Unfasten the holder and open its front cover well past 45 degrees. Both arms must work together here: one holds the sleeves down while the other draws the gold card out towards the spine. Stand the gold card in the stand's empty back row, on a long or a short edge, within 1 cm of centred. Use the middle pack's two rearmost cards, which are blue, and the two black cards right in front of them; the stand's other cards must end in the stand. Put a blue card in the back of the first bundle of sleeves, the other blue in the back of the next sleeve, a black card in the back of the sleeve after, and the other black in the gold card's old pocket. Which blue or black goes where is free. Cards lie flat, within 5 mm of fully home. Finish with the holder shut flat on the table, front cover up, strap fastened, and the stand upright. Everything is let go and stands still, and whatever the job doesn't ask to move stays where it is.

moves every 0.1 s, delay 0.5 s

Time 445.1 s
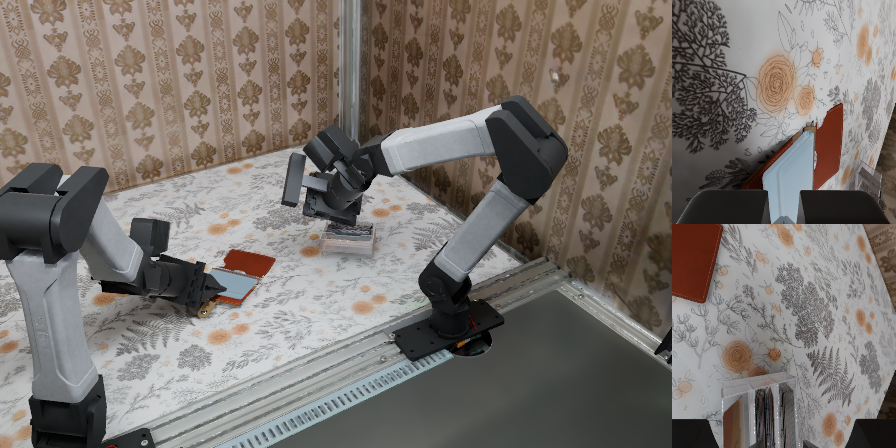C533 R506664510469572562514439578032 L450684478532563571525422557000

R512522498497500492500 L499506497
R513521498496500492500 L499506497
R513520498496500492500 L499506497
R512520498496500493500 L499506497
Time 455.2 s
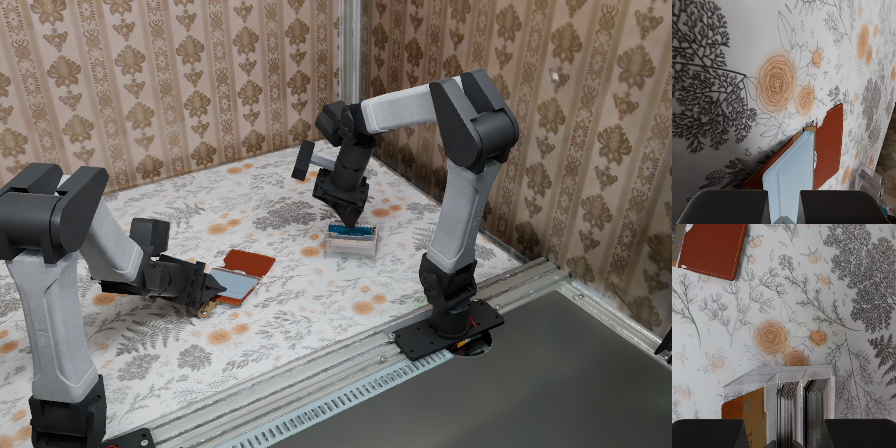C533 R510671512471594517513486598012 L450684478532563571525422557000

R494495511495498505500 L499506497
R494495511495498505500 L499506497
R494495511495499505500 L499506497
R494495512495499505500 L499506497
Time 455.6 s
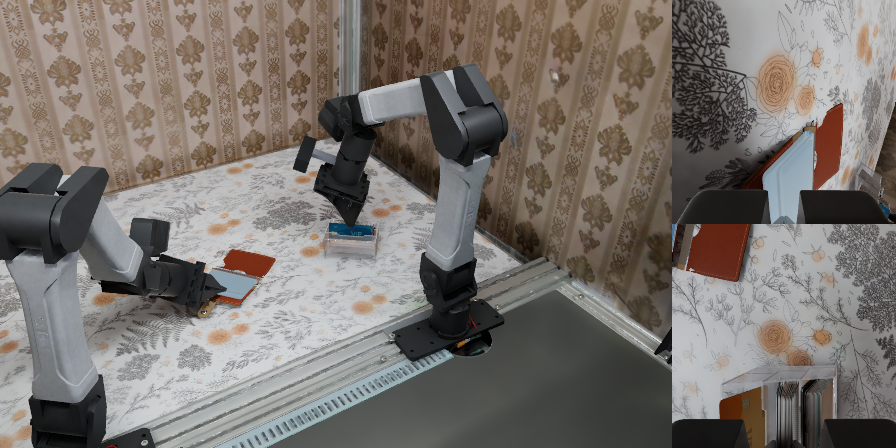C533 R510670513470595506513498599012 L450684478532563571525422557000

R494496512495499505500 L499506497
R494496513495499505500 L499506497
R494496513495499505500 L499506497
R494497514495499505500 L499506497
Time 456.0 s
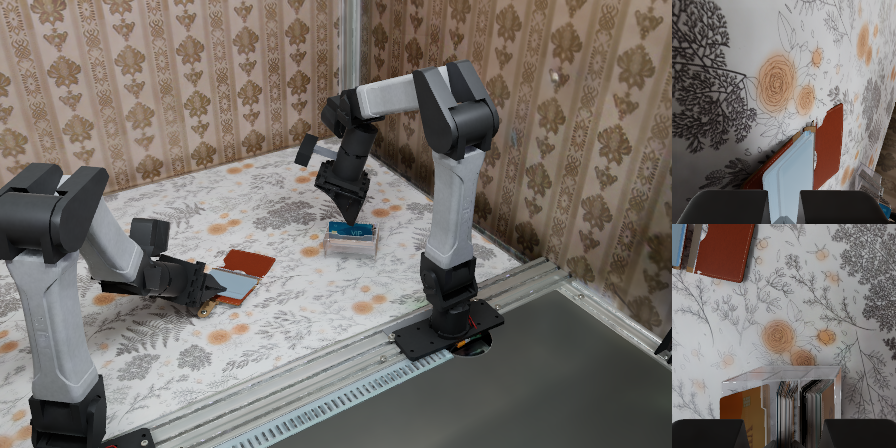C533 R510670513469595498513506599012 L450684478532563571525422557000

R494497515495498505500 L499506497
R494497514498498505500 L499506497
R494497515501499505500 L499506497
R494498514503499504500 L499506497
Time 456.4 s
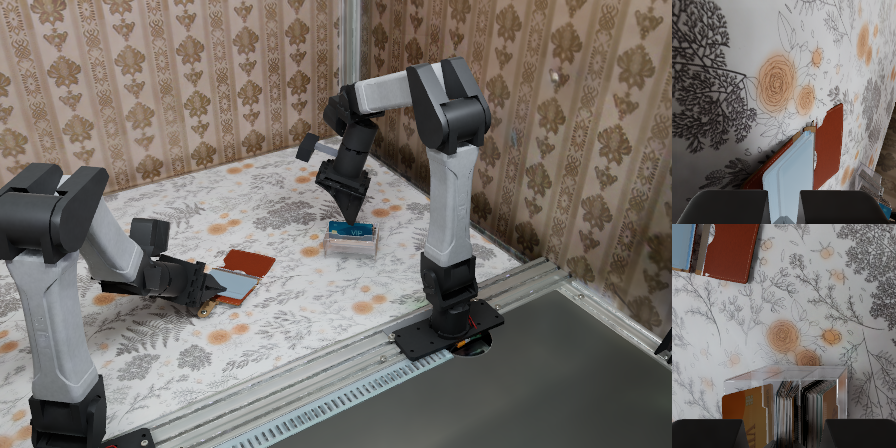C533 R510670513468594490514515598013 L450684478532563571525422557000

R494498514503499504500 L499506497
R495498514503498504500 L499506497
R495497512503499504500 L499506497
R495498512503499503500 L499506497
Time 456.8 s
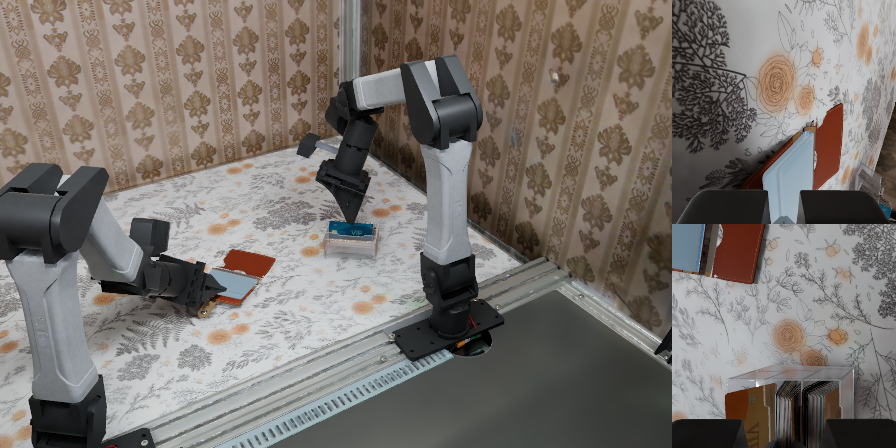C533 R510670513467593482514523596013 L450684478532563571525422557000

R495498512503499503500 L499506497
R496498512503498503500 L499506497
R496498511504498503500 L499506497
R496498511504498502500 L499506497
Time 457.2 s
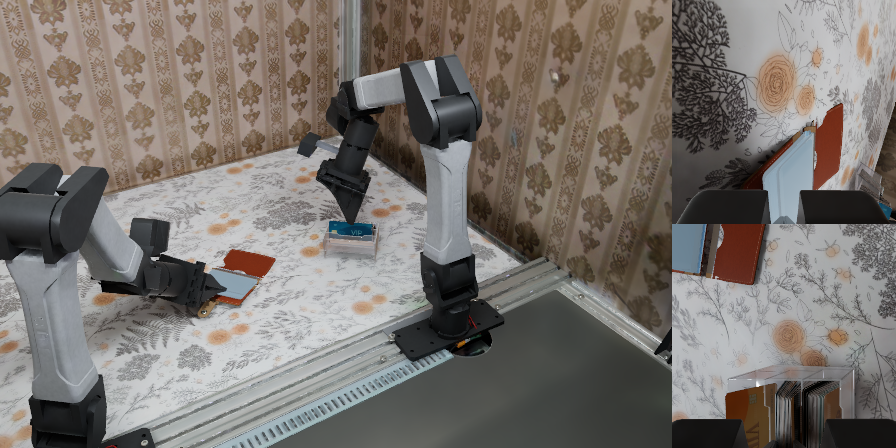C533 R510670513467593482514524596013 L450684478532563571525422557000

R496498511504498502500 L499506497
R496498511504498502500 L499506497
R497498510504498502500 L499506497
R498498508504499502500 L499506497
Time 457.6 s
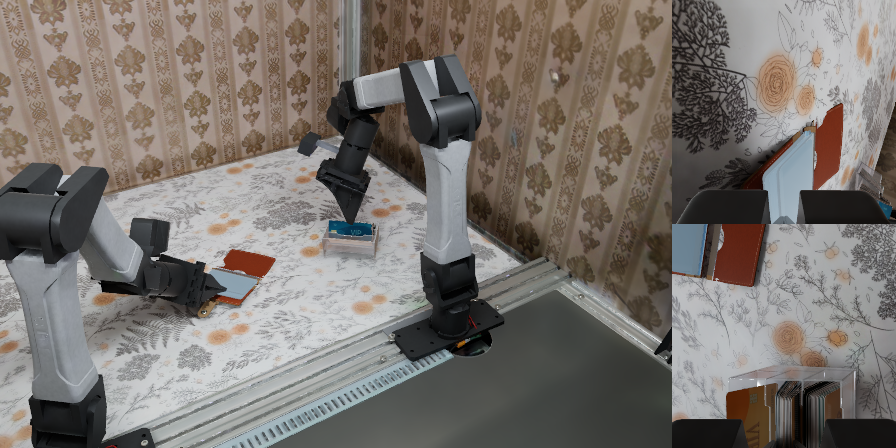C533 R510670514466592481514525596013 L450684478532563571525422557000

R499498507503499501500 L499506497
R499498505 L499506497
R500498504 L499506497
R500498503 L499506497
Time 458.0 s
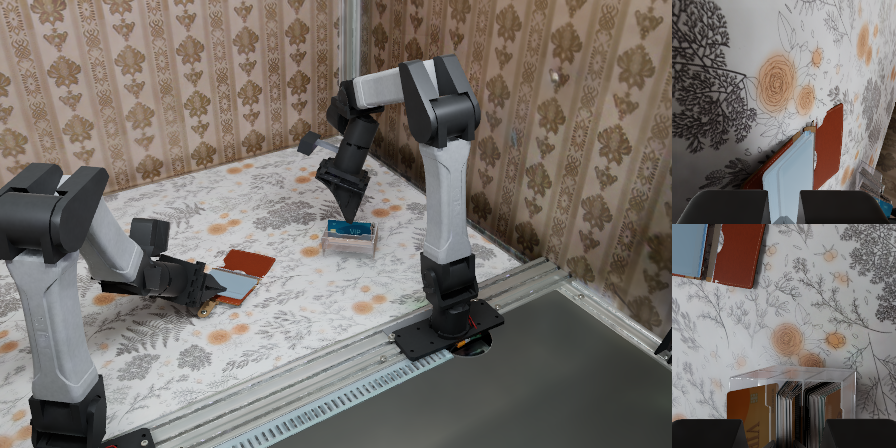C533 R509670514465592481513525596013 L450684478532563571525422557000

R500498503 L499506497
R501498502 L499506497
R501498501 L499506497
R501498501 L499506497
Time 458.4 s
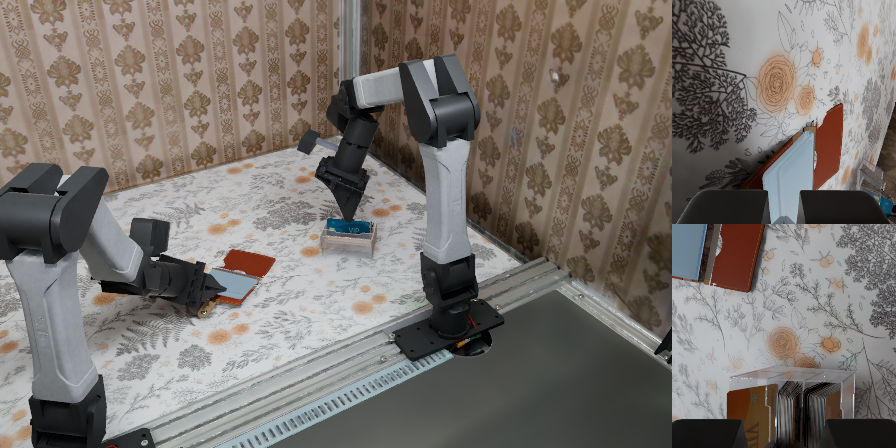C533 R509670516464592482512523596013 L450684478532563571525422557000

R501498501 L499506497
L499506497
L499506497
L499506497
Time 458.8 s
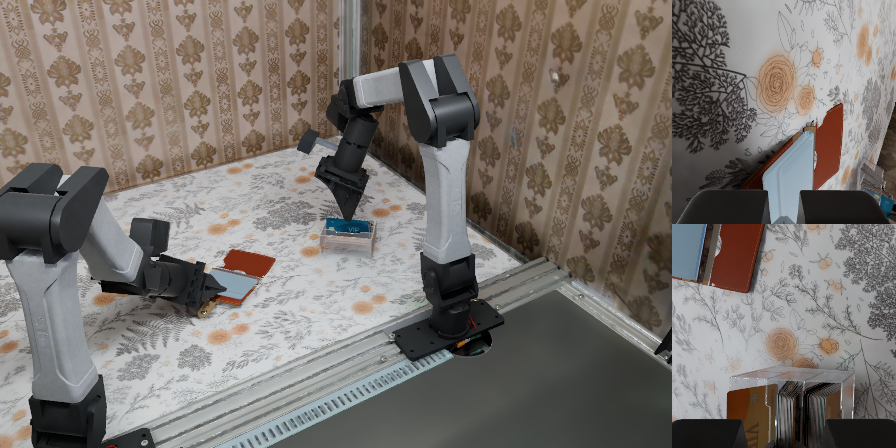C533 R509670516464592483511523597013 L450684478532563571525422557000

L499506497
L499506497
L499506497
L499506497
L499506497
R500497499 L499506497
R500495499501500501500 L499506497
R499493499 L499506497
R499492499502500502500 L499506497
R499490499503500502500 L499506497
R499489499503500502500 L499506497
R499489499503500502500 L499506497
R499489499503500502500 L499506497
R499489499503500502500 L499506497
R499489499503500502500 L499506497
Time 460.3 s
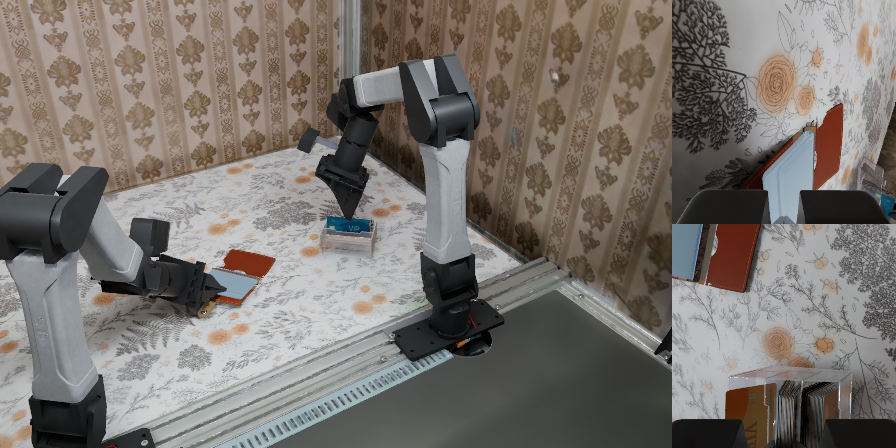C533 R509670517465592484511522597013 L450684478532563571525422557000

R499491498502500502500 L499506497
R499496498 L499506497
R499499498 L499506497
R499501498 L499506497
L499506497
L499506497
L499506497
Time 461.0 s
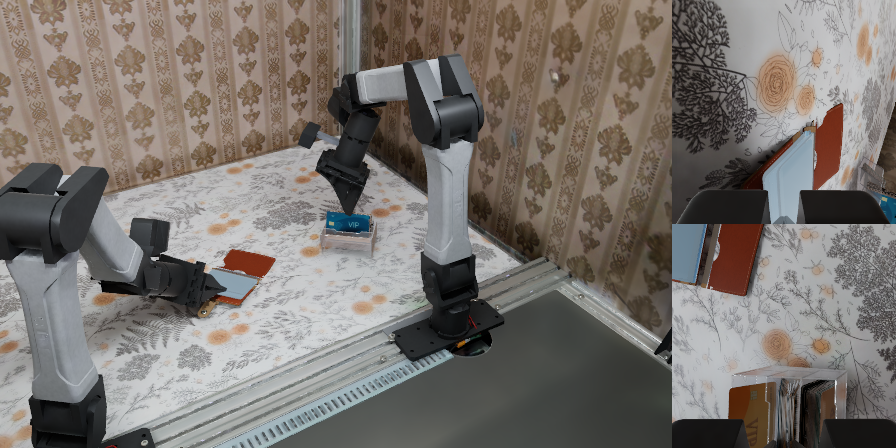C533 R509667517463592487511518598012 L450684478532563571525422557000

L499506497
L499506497
L499506497
L499506497
L499506497
R500500499497500501500 L499506497
R500500500495500501500 L499506497
R500500503494500501500 L499506497
R499503506494500501500 L499506497
R500506506493500501500 L499506497
R501506506493499501500 L499506497
R501505507494498501500 L499506497
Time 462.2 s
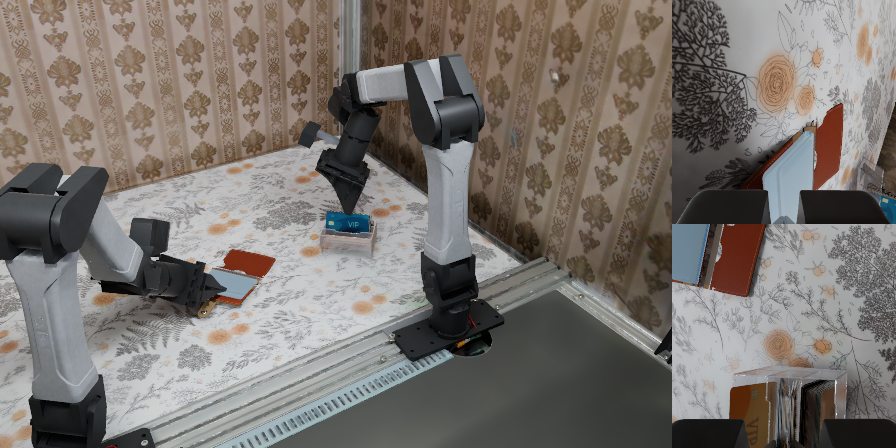C533 R509666517463592486511520597012 L450684478532563571525422557000

R500505507494498501500 L499506497
R500506506494498501500 L499506497
R501507506493498501500 L499506497
R501507506493498501500 L499506497
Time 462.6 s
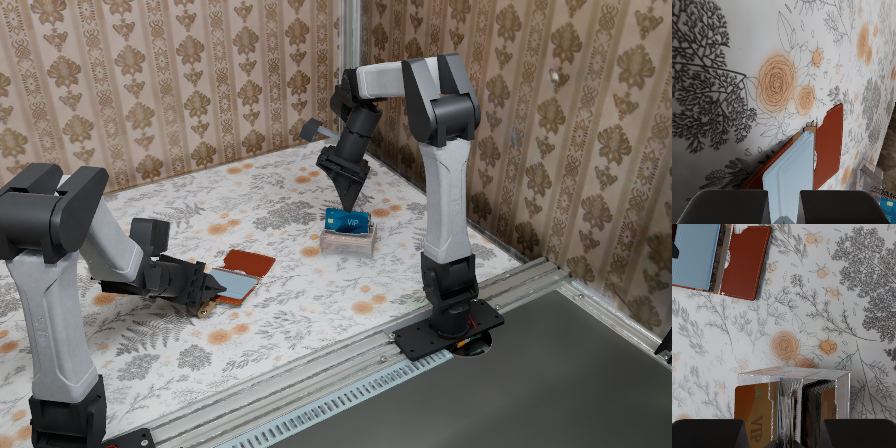C533 R509665517461590481513526596012 L450684478532563571525422557000

R501507507493498502500 L499506497
R501507507496498501500 L499506497
R501507506 L499506497
R501507504 L499506497
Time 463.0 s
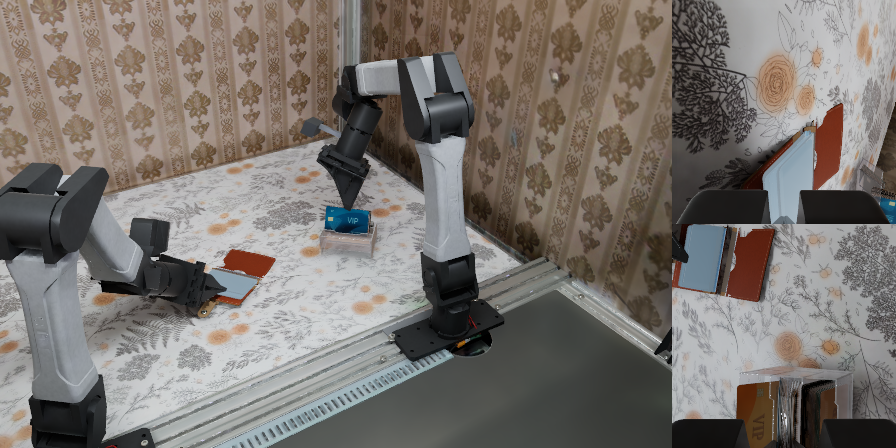C533 R509664517460588474512533593012 L450684478532563571525422557000

R501507503 L499506497
R501507503 L499506497
R501506503 L499506497
R501504503 L499506497
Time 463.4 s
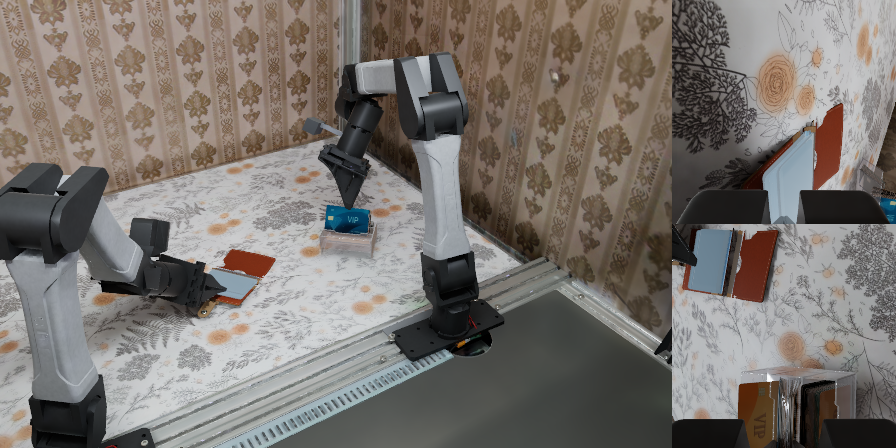C533 R509664518459586469512539591012 L450684478532563571525422557000

R501502502 L499506497
L499506497
L499506497
L499506497
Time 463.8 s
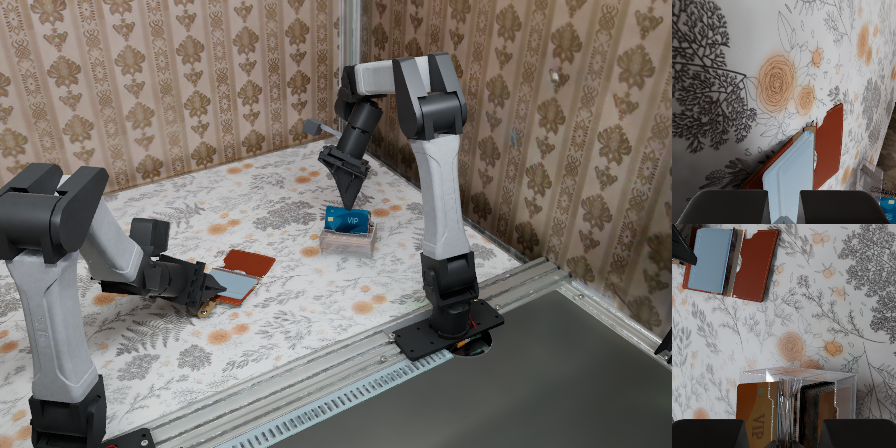C533 R509665519459585467511540591012 L450684478532563571525422557000

L499506497
L499506497
L499506497
L499506497
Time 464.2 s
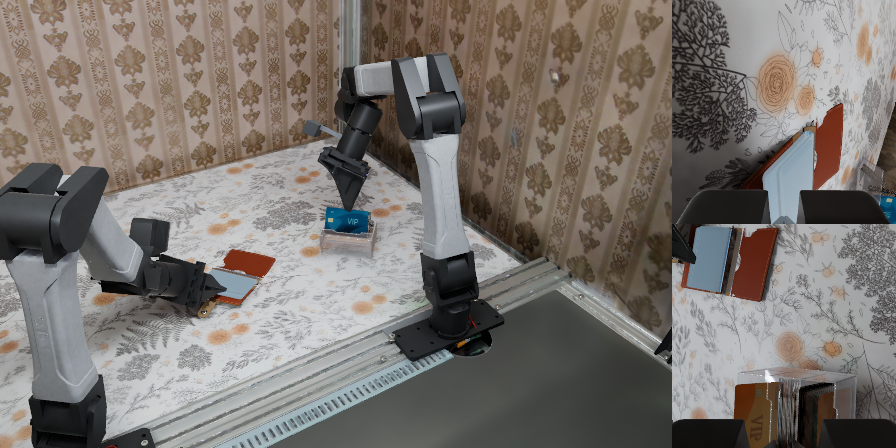C533 R509666519459585467510540591012 L450684478532563571525422557000

R501500501500500500514 L499506497
R501500500500500500509 L499506497
L499506497
R500501500500500500495 L499506497
L499506497
L499506497
L499506497
L499506497
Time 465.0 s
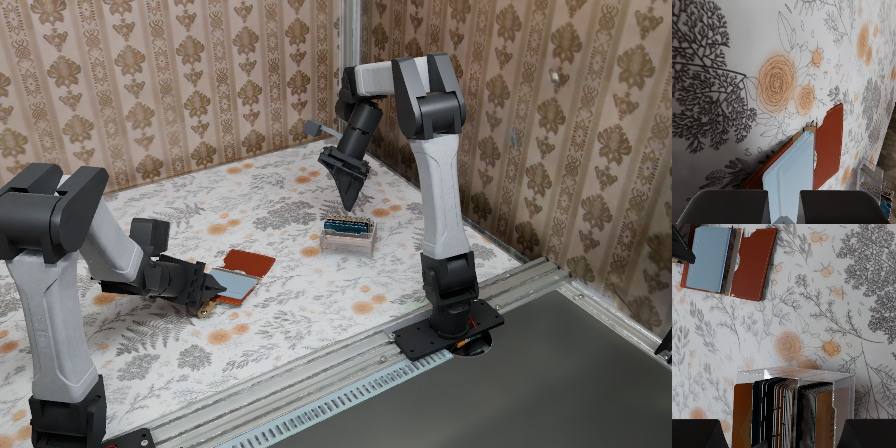C533 R509666519459585467510540591021 L450684478532563571525422557000

L499506497
L499506497
L499506497
L499506497
L499506497
L499506497
L499506497
L499506497
L499506497
L499506497
L499506497
L499506497
L499506497
L499506497
L499506497
R500497496506501498492 L499506497
R499493492512502496492 L499506497
R499487488517503494500 L499506497
R497478487521503494500 L499506497
R497480487522503495500 L499506497
R499487486520504494500 L499506497
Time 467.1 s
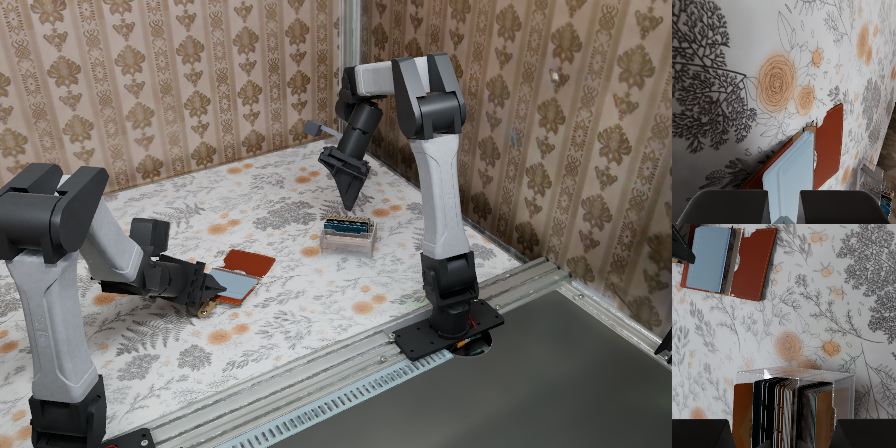C533 R509666519459585468510540591017 L450684478532563571525422557000

R501493486519504494500 L499506497
R502495486519504495500 L499506497
R503495487520504495500 L499506497
R503494487520503496500 L499506497
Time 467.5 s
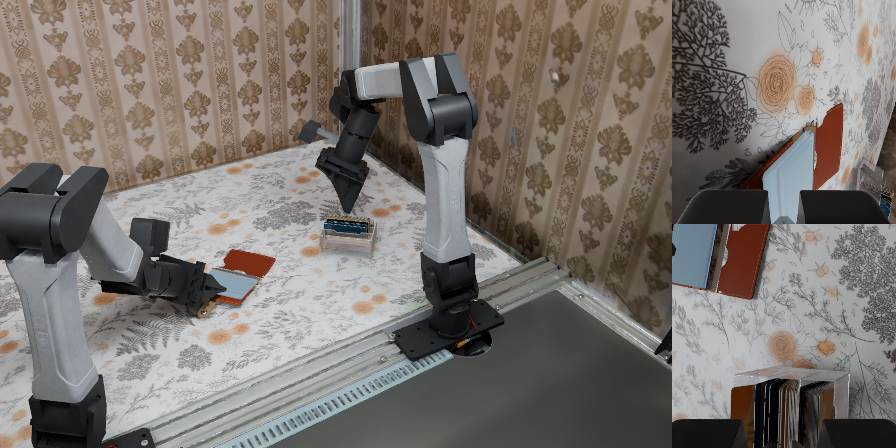C533 R508666517462591483512523597013 L450684478532563571525422557000

R502494488521503496500 L499506497
R503495489520504496500 L499506497
R504494492515504497500 L499506497
R505496497512505498500 L499506497
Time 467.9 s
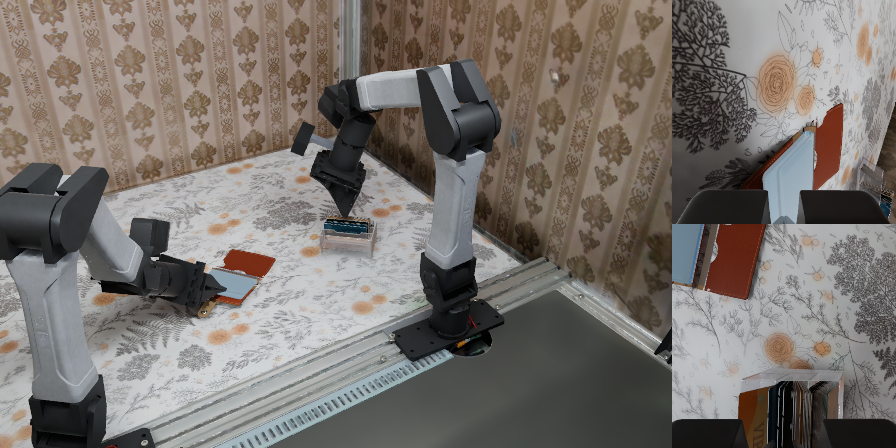C533 R507665513466594503512502599013 L450684478532563571525422557000

R503499501511504499500 L499506497
R502501500511503500500 L499506497
R502501499511502500500 L499506497
R502499499509502500500 L499506497
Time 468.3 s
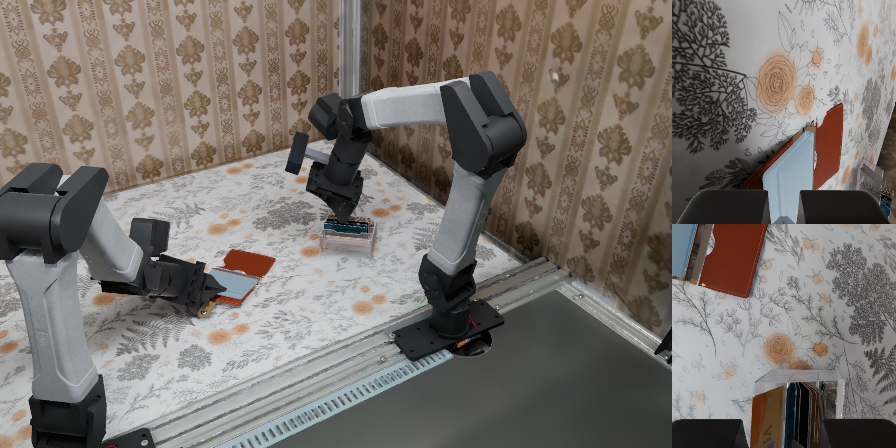C533 R506666509469593521511482598013 L450684478532563571525422557000

R501497500506502501500 L499506497
R500497500504502501500 L499506497
R499497500503501502500 L499506497
R499497499502501502500 L499506497
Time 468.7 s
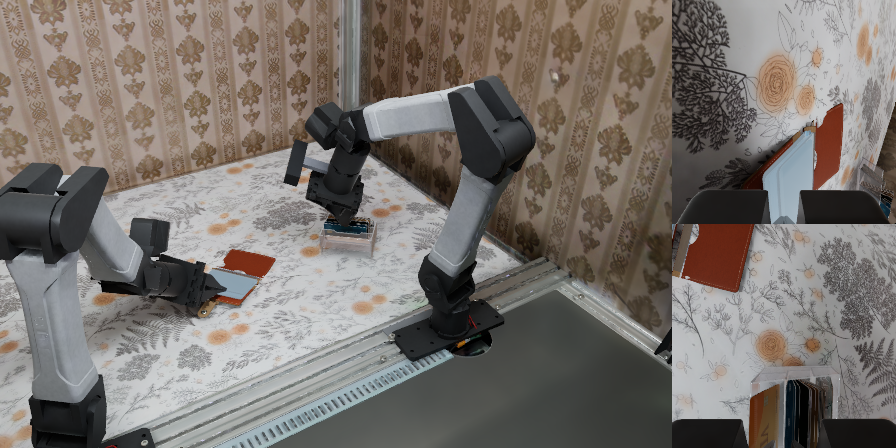C533 R507667509472591530512473595013 L450684478532563571525422557000

R499496498 L499506497
R499496498 L499506497
R499496498 L499506497
R499496498 L499506497
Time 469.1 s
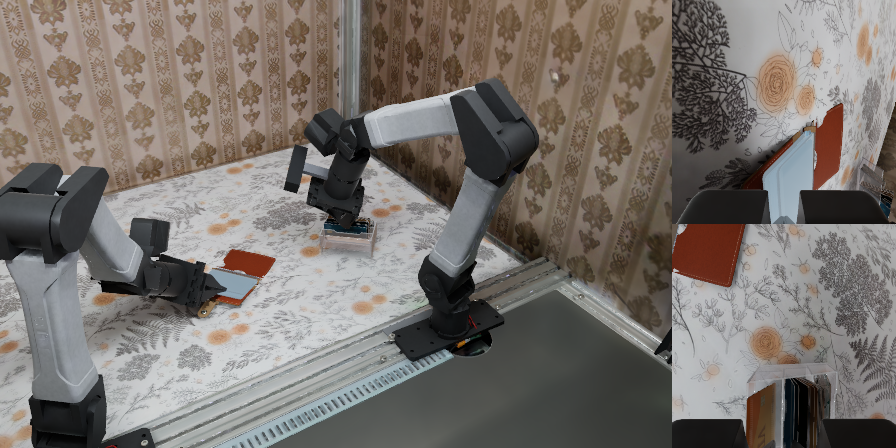C533 R508669510474590535513467594013 L450684478532563571525422557000

R499496498 L499506497
R498496498 L499506497
R498498499 L499506497
L499506497
L499506497
L499506497
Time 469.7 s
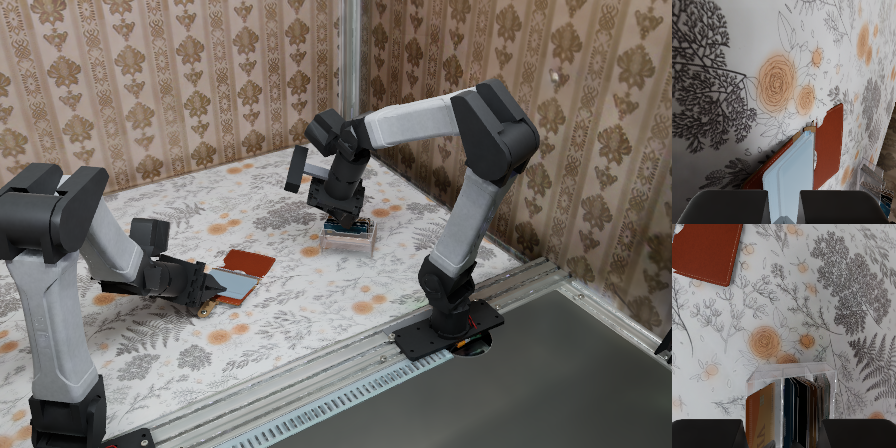C533 R508668510473589536513466593013 L450684478532563571525422557000

L499506497
L499506497
L499506497
L499506497
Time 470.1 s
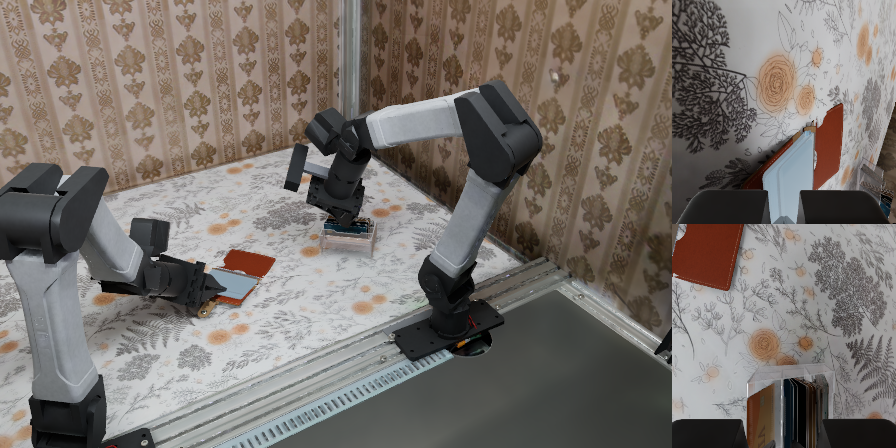C533 R508668509472589537514466593013 L450684478532563571525422557000

R500500499500499500495 L499506497
R500500499500499500495 L499506497
R500500499500500500495 L499506497
L499506497
R500500500500500500509 L499506497
R500500500500500500509 L499506497
R500500500500500500509 L499506497
L499506497
L499506497
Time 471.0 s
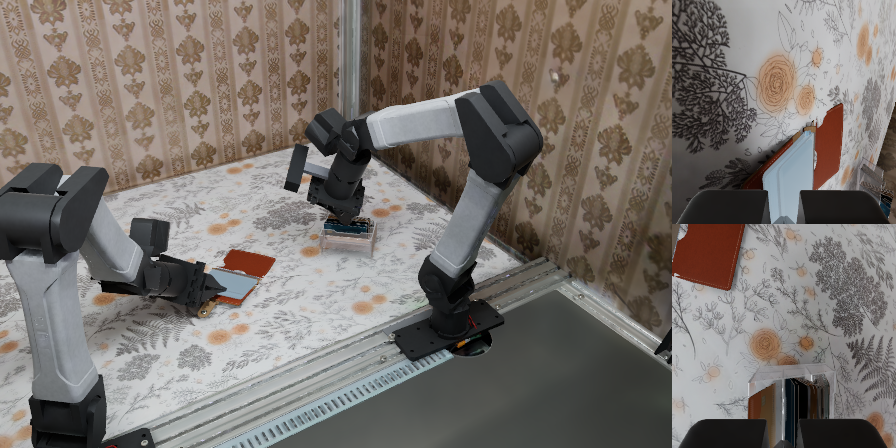C533 R508668509472589537514466593000 L450684478532563571525422557000

L499506497
L499506497
L499506497
L499506497
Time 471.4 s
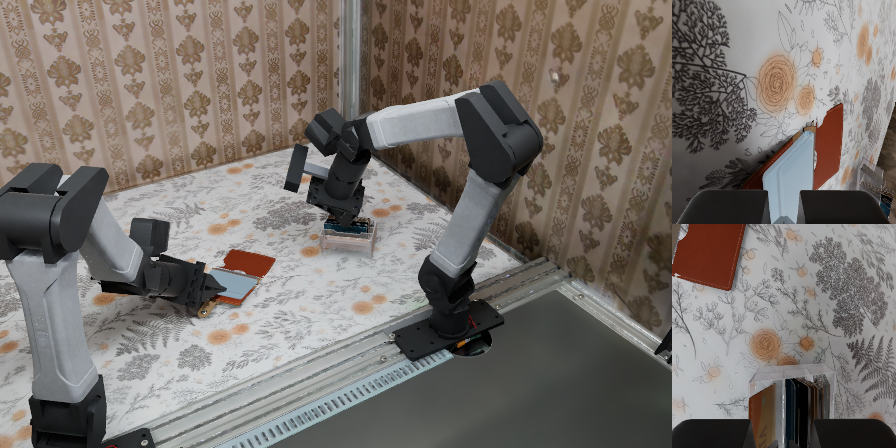C533 R507668509472589537514466593008 L450684478532563571525422557000

R500501500 L499506497
R500502501 L499506497
R500502501 L499506497
R501503501 L499506497
R501503501 L499506497
R501504501 L499506497
R501504502 L499506497
R501505502 L499506497
R501506501 L499506497
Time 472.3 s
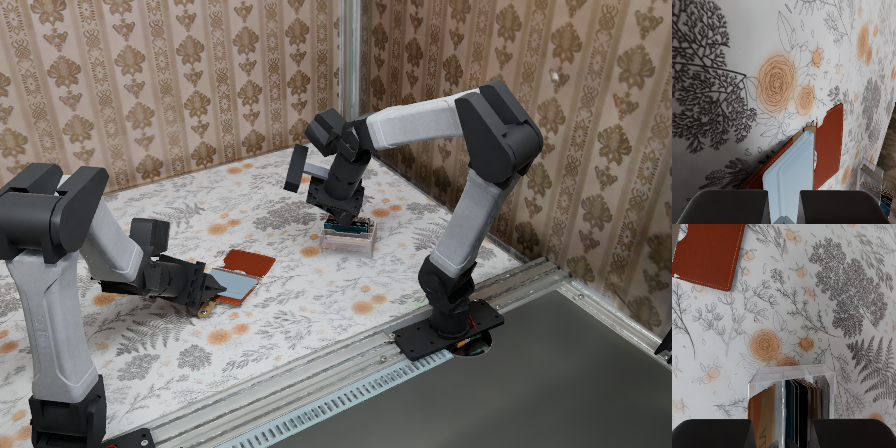C533 R507668509472588537514465593008 L450684478532563571525422557000

R502506501 L499506497
R502506501 L499506497
R501505501 L499506497
R501504501 L499506497
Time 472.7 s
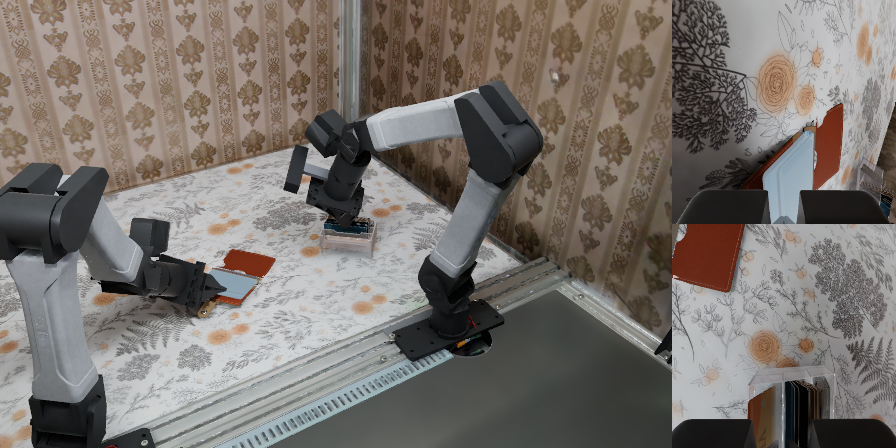C533 R507668509471588538514465593008 L450684478532563571525422557000

R501504501 L499506497
R501504501 L499506497
R501504500 L499506497
R501504500 L499506497
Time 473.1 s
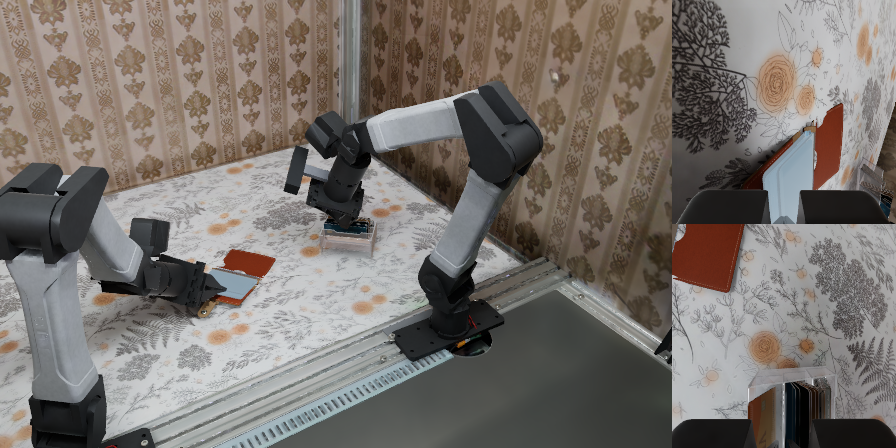C533 R507669509471588538514465593008 L450684478532563571525422557000

R501502501 L499506497
L499506497
L499506497
L499506497
L499506497
L499506497
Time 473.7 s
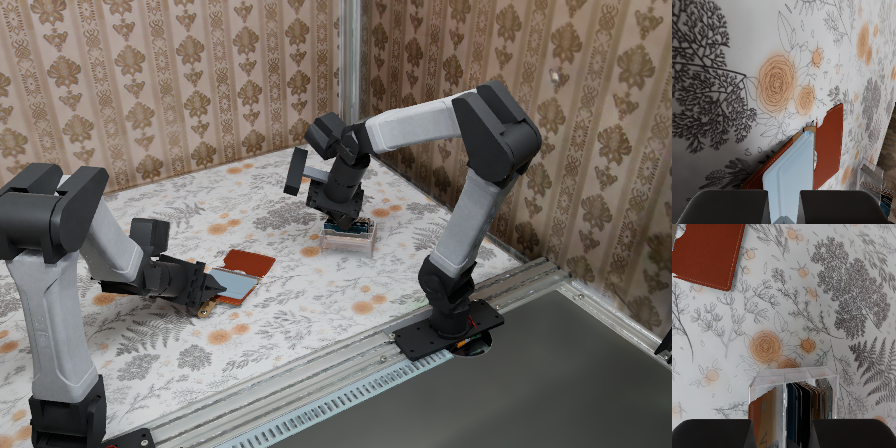C533 R507670510472588537514465593008 L450684478532563571525422557000

L499506497
L499506497
R500501500 L499506497
R500502501 L499506497
R500502501500500500495 L499506497
R500502500500500500495 L499506497
R500502499 L499506497
R500502499 L499506497
R500502499 L499506497
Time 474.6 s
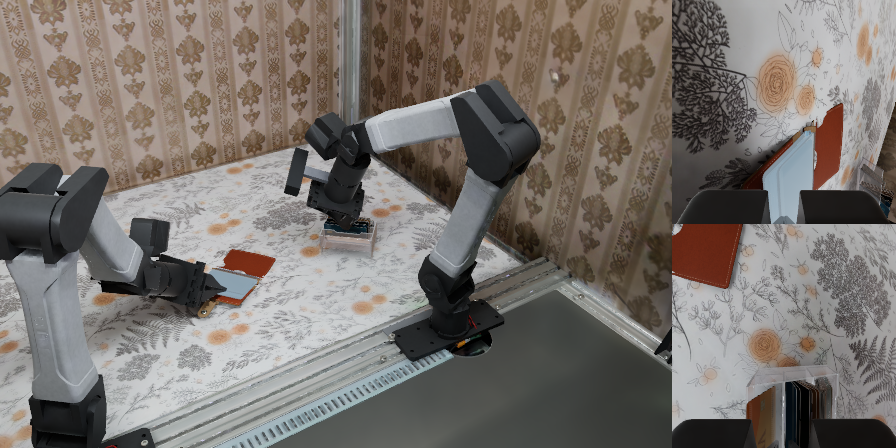C533 R508670510472589537514465593008 L450684478532563571525422557000

R500502499 L499506497
R500502499 L499506497
R500502499 L499506497
L499506497
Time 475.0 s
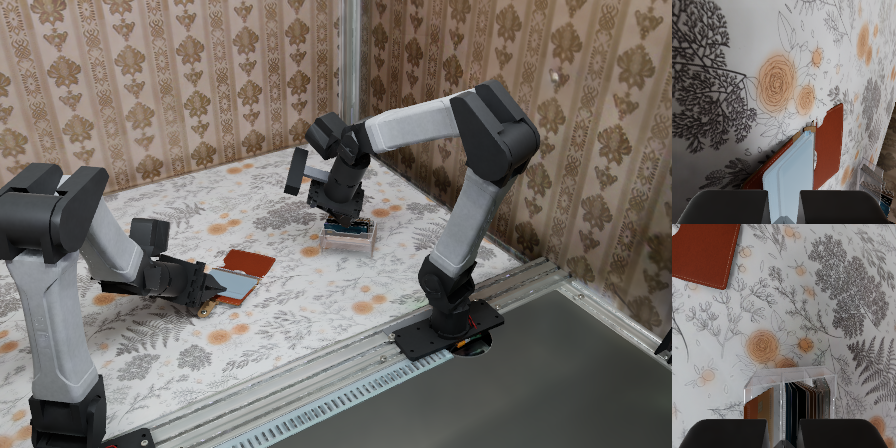C533 R507670510472588538514465593000 L450684478532563571525422557000

L499506497
L499506497
L499506497
L499506497
L499506497
L499506497
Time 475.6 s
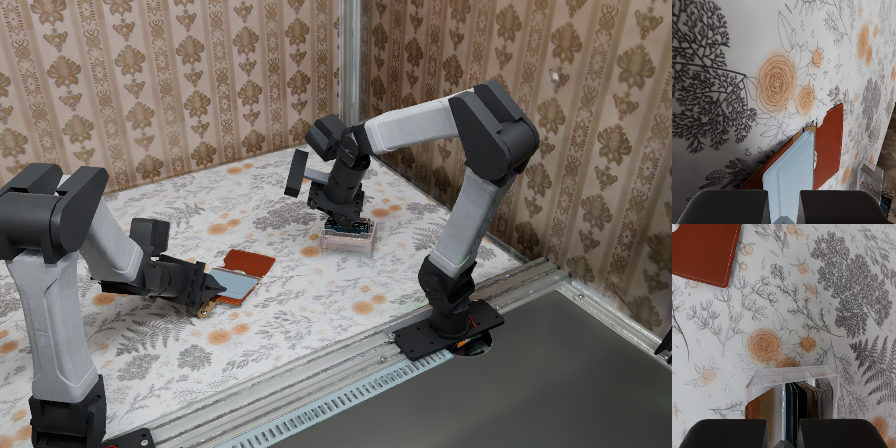C533 R508671510473589537514465593000 L450684478532563571525422557000

L499506497
L499506497
L499506497
R500497499 L499506497
R500494499 L499506497
R500492498 L499506497
R499490498 L499506497
R499488498 L499506497
R498485499 L499506497
R497483500 L499506497
R495481501502500503500 L499506497
R494480501503500503500 L499506497
R493479501503500504500 L499506497
R493478501503500504500 L499506497
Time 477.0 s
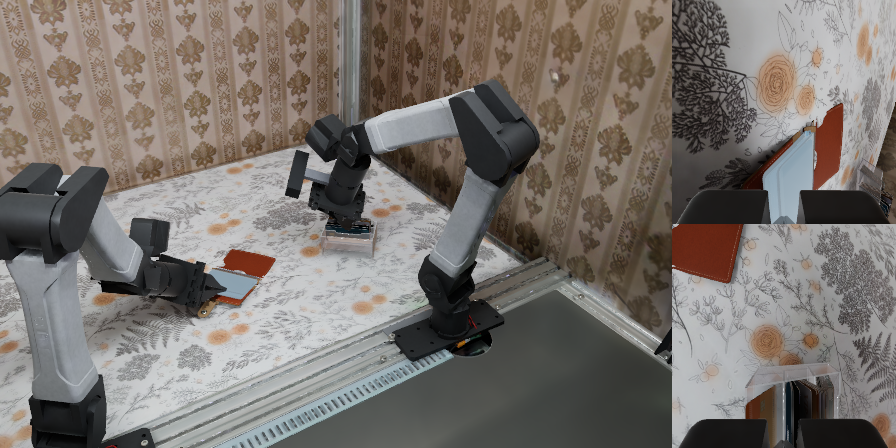C533 R509671509474590536513466593000 L450684478532563571525422557000

R493478501503500504500 L499506497
R492478502504500504500 L499506497
R493478502504500504500 L499506497
R493475500503500504500 L499506497
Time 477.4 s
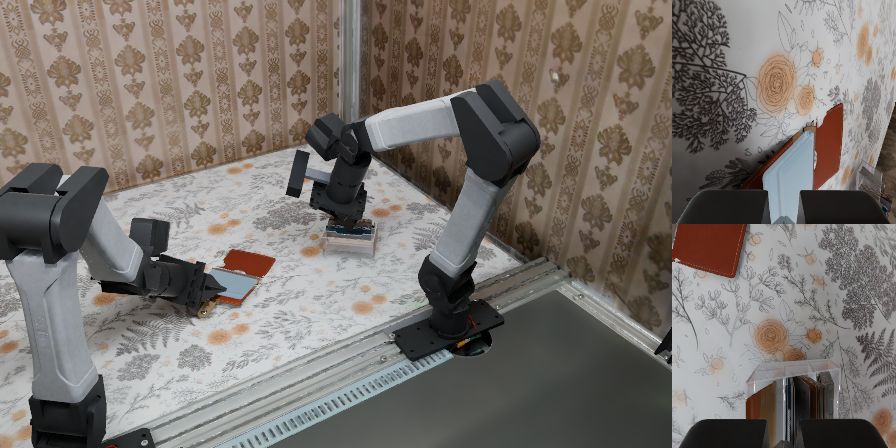C533 R509670508475590535513468594000 L450684478532563571525422557000

R493471499503500504500 L499506497
R492469499504500504500 L499506497
R492469499504501504500 L499506497
R494470498504501504500 L499506497
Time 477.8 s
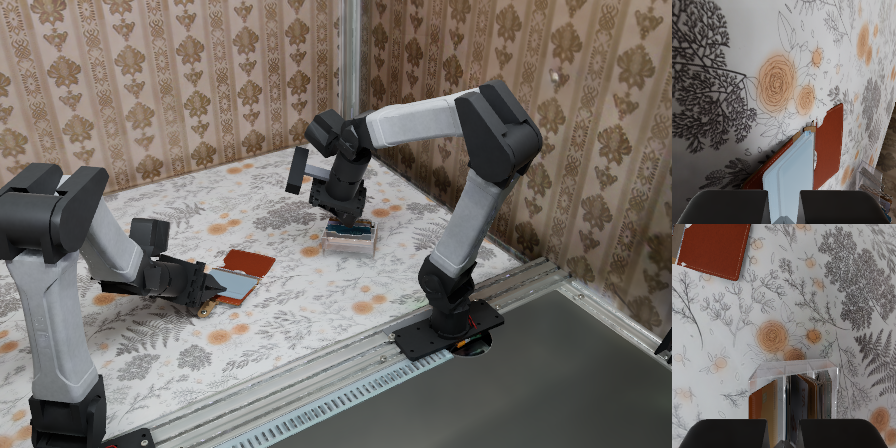C533 R509668507475590534512468594000 L450684478532563571525422557000

R495470499504501504500 L499506497
R496475501505501504500 L499506497
R495479503505501503500 L499506497
R497483503504501502500 L499506497
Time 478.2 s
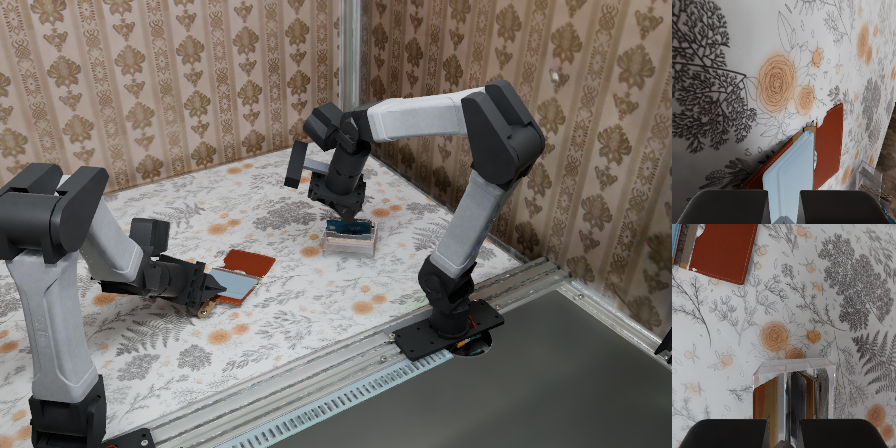C533 R509664506475591534512468594000 L450684478532563571525422557000

R497484504504502502500 L499506497
R498485504504502502500 L499506497
R498486504504501502500 L499506497
R498488504504501502500 L499506497
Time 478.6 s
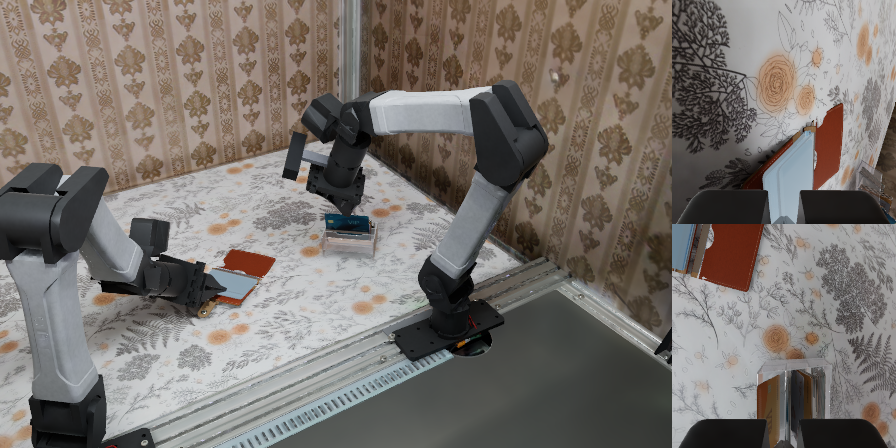C533 R508660504473590533512469594000 L450684478532563571525422557000

R499492502 L499506497
R500496501 L499506497
L499506497
L499506497
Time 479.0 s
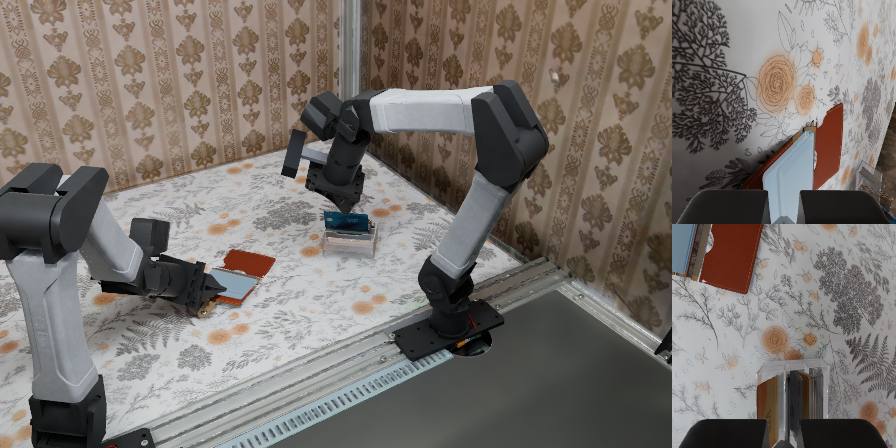C533 R507658504473590534513468594000 L450684478532563571525422557000

L499506497
L499506497
R489497502494501501500 L499506497
R477495504489503503500 L499506497
